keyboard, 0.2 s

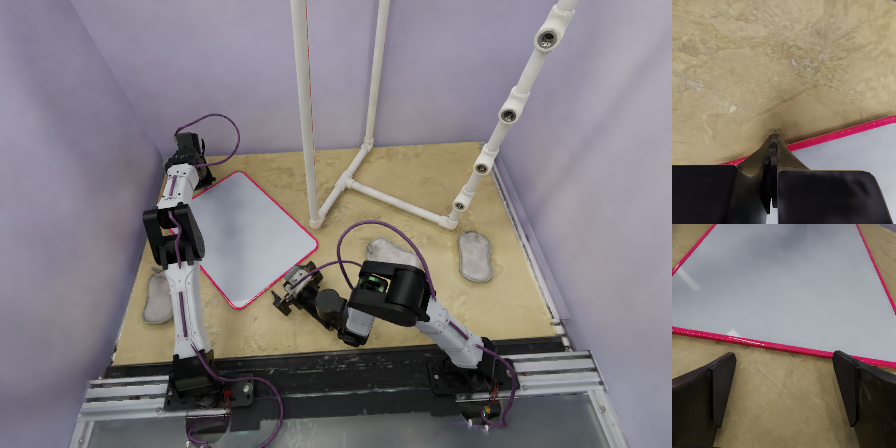R -149 891 418, -74 5 67, 65 -17 74, 89. L -444 895 762, -28 77 57, 89 -1 45, 0. Camera 915, -1 83 56, 100 2 0

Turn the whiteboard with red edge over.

R> d3 f4 s2 k4 j3 L> d1 f2 s2 k1
